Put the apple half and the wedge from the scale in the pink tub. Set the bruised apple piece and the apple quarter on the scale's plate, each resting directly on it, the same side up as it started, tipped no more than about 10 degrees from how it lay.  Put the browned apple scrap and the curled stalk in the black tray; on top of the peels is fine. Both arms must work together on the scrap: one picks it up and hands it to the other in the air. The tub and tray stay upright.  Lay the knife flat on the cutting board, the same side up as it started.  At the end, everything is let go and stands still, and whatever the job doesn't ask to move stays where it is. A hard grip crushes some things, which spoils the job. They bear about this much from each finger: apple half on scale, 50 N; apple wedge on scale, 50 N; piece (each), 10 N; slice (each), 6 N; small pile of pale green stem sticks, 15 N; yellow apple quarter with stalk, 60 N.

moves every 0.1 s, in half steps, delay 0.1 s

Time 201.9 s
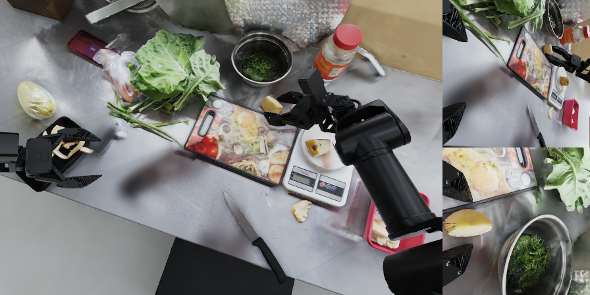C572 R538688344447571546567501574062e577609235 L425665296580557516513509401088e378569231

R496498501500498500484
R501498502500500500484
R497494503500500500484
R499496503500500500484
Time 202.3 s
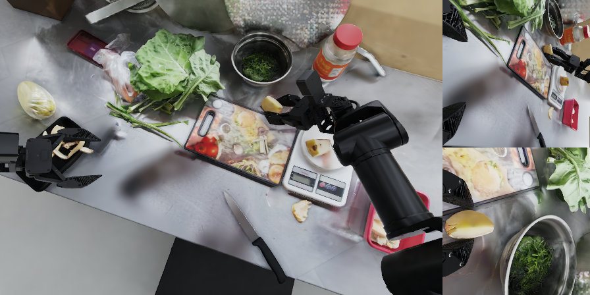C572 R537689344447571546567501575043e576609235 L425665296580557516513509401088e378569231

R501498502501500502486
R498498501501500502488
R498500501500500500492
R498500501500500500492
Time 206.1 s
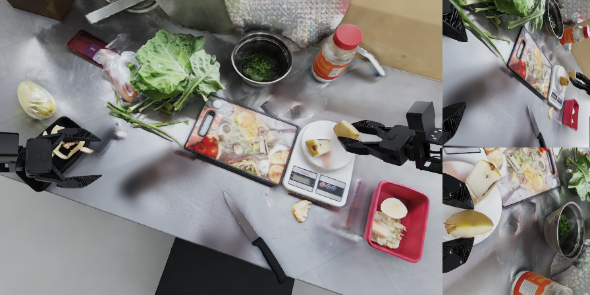C572 R585674317448571548569501573041e619605203 L425665295580557516513509401088e378569231

R499516498
R497516497
R497516497
R497516499
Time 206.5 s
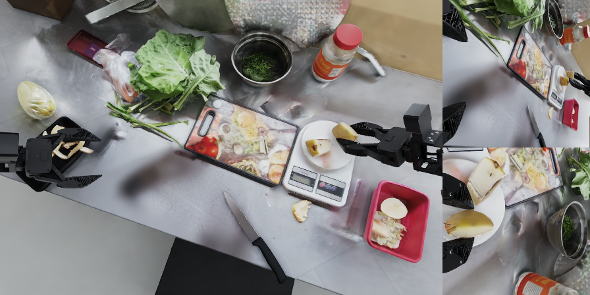C572 R585676317448570548569501573041e618606203 L425665295580557516513509401088e378569231

R499514498
R499508498
R500504500
hold
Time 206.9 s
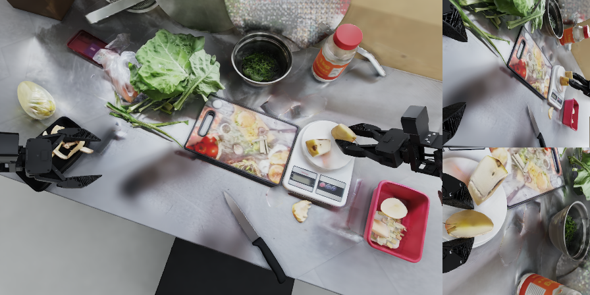C572 R585678317448571548569501573041e618607203 L425665295580557516513509401088e378569231

hold
hold
hold
R500500500499500498514
R500500500499500498510
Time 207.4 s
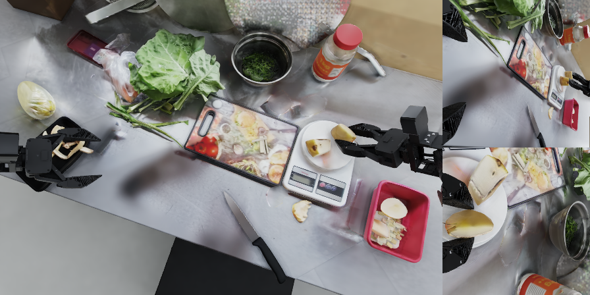C572 R585678317448571548569501573043e617607204 L425665295580557516513509401088e378569231

R498498501500500500507
hold
hold
hold
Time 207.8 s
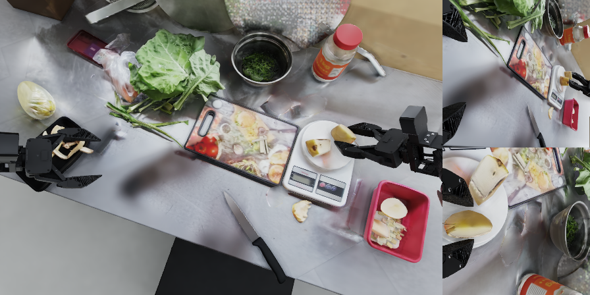C572 R585678317448571548569501573050e618606203 L425665295580557516513509401088e378569231

hold
R508472493
R516446486
R517434475498510494500
R507440464492518490500
R482462453490520489500
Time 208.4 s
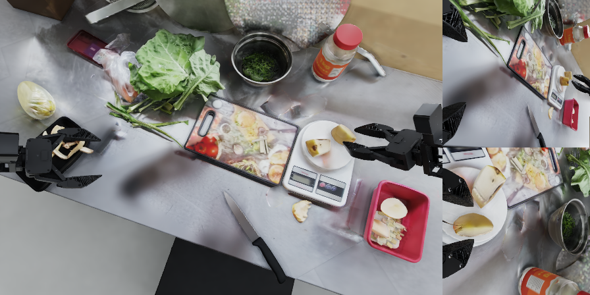C572 R588668311454575548574502567050e622602199 L425665295580557516513509401088e378569231

R474480454490522489500
R466496448486524490500
R468502447484526489500
R463502453484526490518
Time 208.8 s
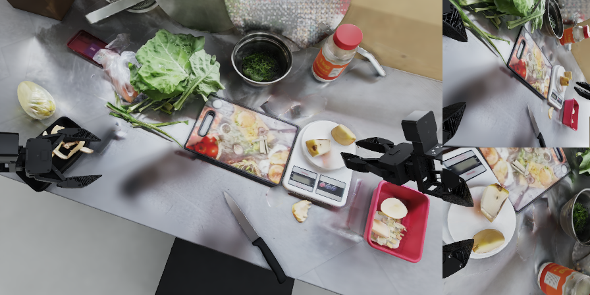C572 R583667300472584547586500551050e623602196 L425665295580557516513509401088e378569231

R463504458485528492518e466548526
R463508458483528493514e459554530
R463510459482528496505
R467514458480530496500
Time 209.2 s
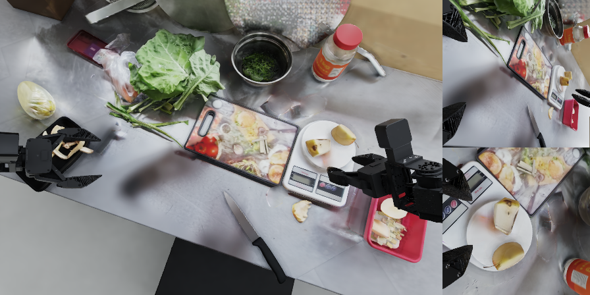C572 R576668292487590541594499533068e618609201 L425665295580557516513509401088e378569231

R468518454475532496500
R468524447473534496500e500486513
R468524447475532496500e505482509
R474524447477528495500
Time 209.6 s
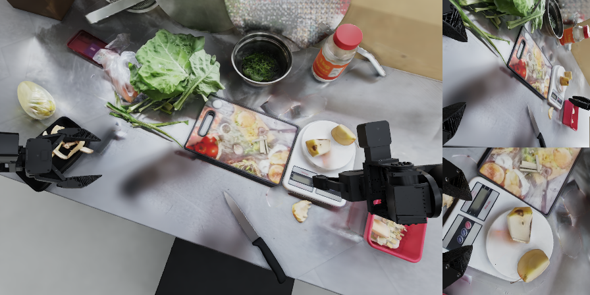C572 R569671283497596528600501509068e615610204 L425665295580557516513509401088e378569231

R469522451476526497500
R465522453477526499500e498496507
R463524453479526501500e501492504
R484514470489514499500
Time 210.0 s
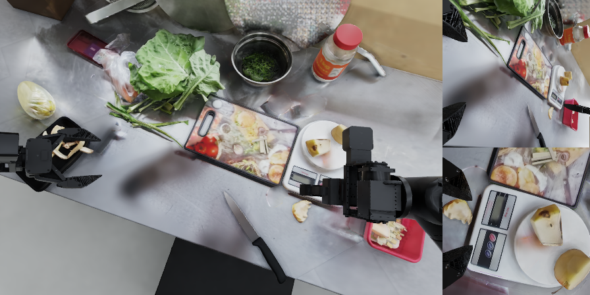C572 R562675273501599512599500488068e615610205 L425665295580557516513509401088e378569231

R487512473492510501500
R485512473490514501500
R480516471488512502500e506482506
R482512478492510501500e511472509
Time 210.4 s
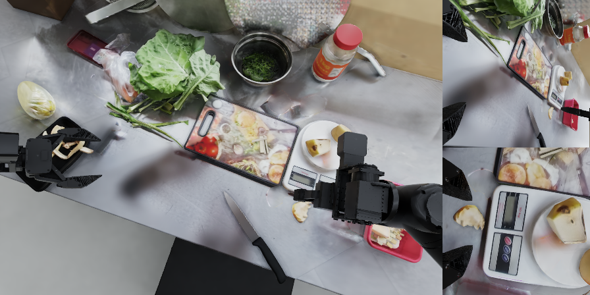C572 R558678268500600505598501479068e615610205 L425665295580557516513509401088e378569231

R497506484495506497500
R493506485496506501500
R494508487496506501500
R496508487496504501500e509472508
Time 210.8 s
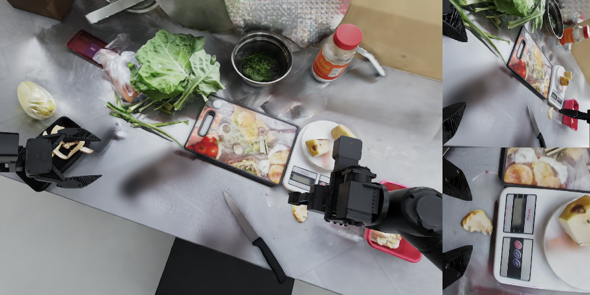C572 R557679266501600503597500474068e616606207 L425665295580557516513509401088e378569231

R494506487496504501500e510464511
R501502491497504497500
R497504491496504499500
R496504495
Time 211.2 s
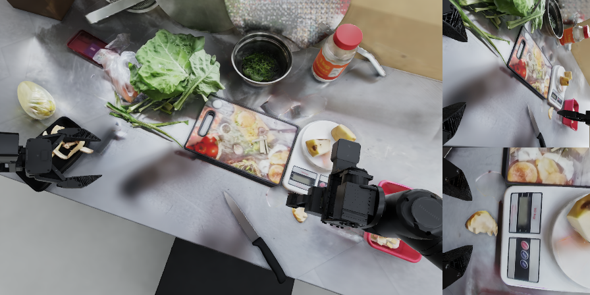C572 R556679264500600500596500471068e617603208 L425665295580557516513509401088e378569231

Re504484505
Re506484504
R504500501
hold
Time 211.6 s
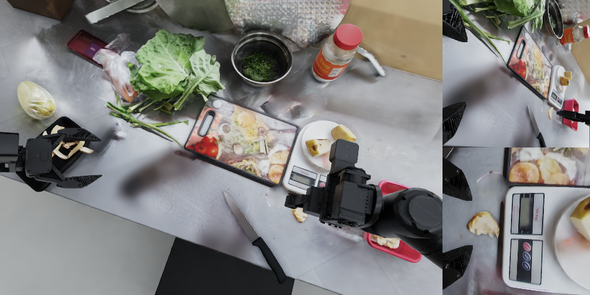C572 R555680264500600499596499471068e617602208 L425665295580557516513509401088e378569231

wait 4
R501522496508502499500
R500546494516504497500
R497552486508502497500
R496546489e497500505
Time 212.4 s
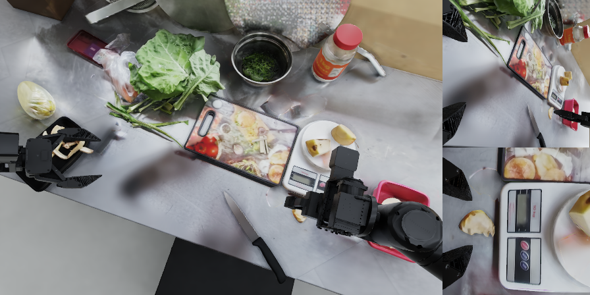C572 R555686263501600506595501469068e618603206 L425665295580557516513509401088e378569231

R500534500e497492511
R505524503
R501512504499500498494
R501504502499500498494
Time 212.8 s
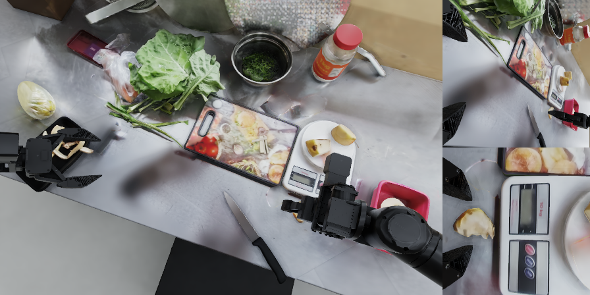C572 R556691263502600506595500469067e617604206 L425665295580557516513509401088e378569231

R500502500500498500488
R500502500500500500488
R500502500500500500488
R502500499500500500488
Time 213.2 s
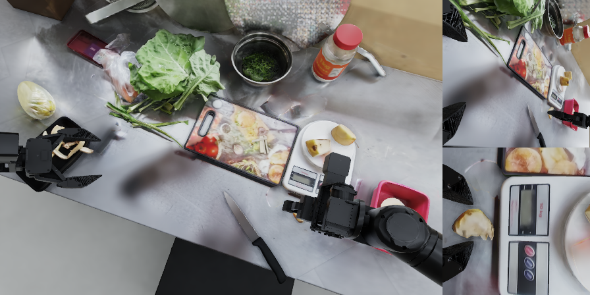C572 R555691263502600506595500469054e617604207 L425665295580557516513509401088e378569231

R500502500500500500488
R499502498500500500488
R499504498500500500488
R497504499500500500488
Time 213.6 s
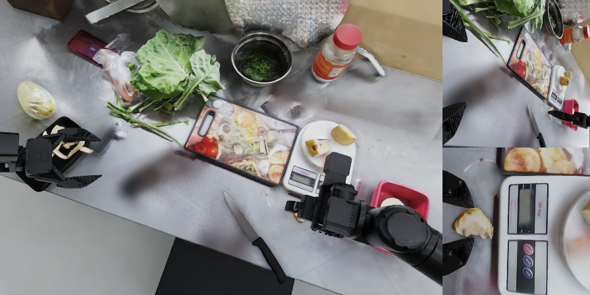C572 R556691263502600506595500469046e617604207 L425665295580557516513509401088e378569231

R499504498500500500494
R499504496500500500494
R499490496498500501494
R499476496498500501504
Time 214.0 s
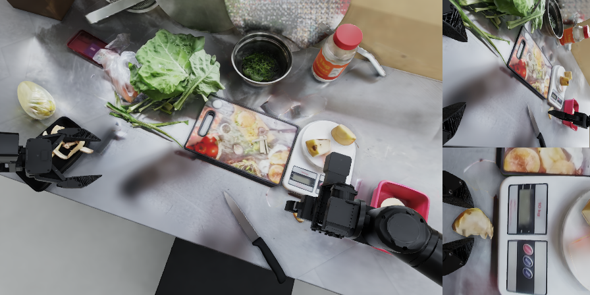C572 R555691263502600505595500469046e618603207 L425665295580557516513509401088e378569231

R501456502
R501444508e511464507
R501462508e508470506
R504486505
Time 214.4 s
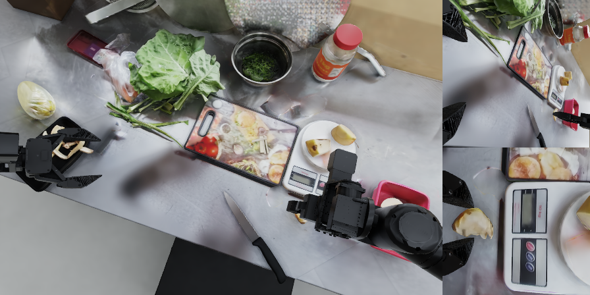C572 R555683263502600506595500469046e619600207 L425665295580557516513509401088e378569231

hold
hold
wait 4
R483484506503498501500 L522498497500502500500
R468470511503496503500 L544496494498504501500
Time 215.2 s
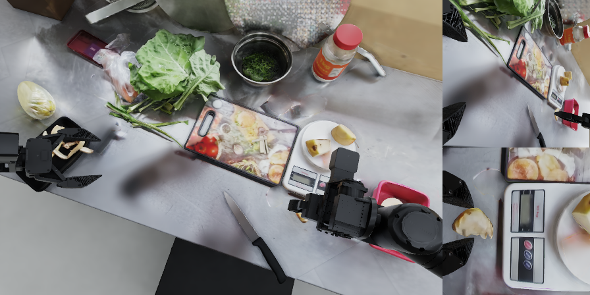C572 R555682263502600506595500469046e619598208 L426666295580558516513509401088e378568231

R453466518504494507500 L560492491499508498500
R448472521504496507500e485482532 L563490492499508498500
R444476521504496507500e482480535 L563492492500508500500
R446478520504494505500 L563490492500508500500
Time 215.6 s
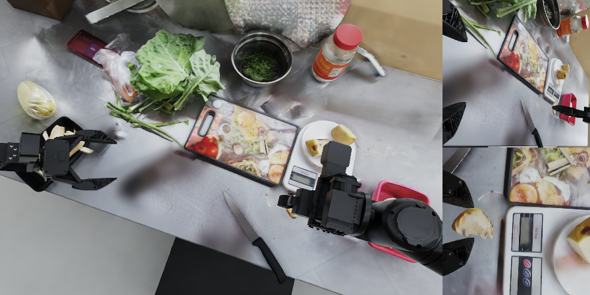C572 R545676267496600509596506472046e616597213 L438665293581558511508508401088e379567231

R445482518504494507500 L563490492500510500500
R446484520504494507500 L563490492500510500500
R444484523504496507500 L566488495502510499500
R442484523505496509500 L567488493502510499500
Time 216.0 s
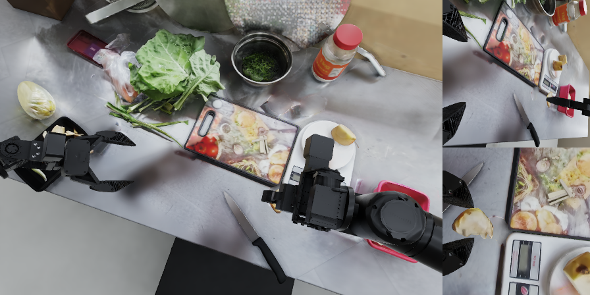C572 R533673270491599511596511476046e612595219 L450664291581559505501507400088e379567232

R444484521505494509500e478486528 L565488493499510498500
R444484521505496509500e476484529 L565490493499510498500
R446486522504496507500 L567490493502510499500
R446488520504494507500 L567488493502510499500
